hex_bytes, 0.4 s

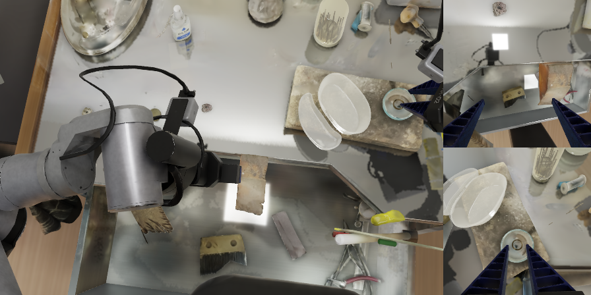R 302 788 287, -49 82 31, 53 0 85, 28. L -55 820 164, 26 95 17, 96 -24 -12, 103. Camera 861, -3 97 25, 100 3 0

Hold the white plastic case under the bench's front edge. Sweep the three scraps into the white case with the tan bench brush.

8317B67EB8008127BDBCC60E8D98B78A47CE771000
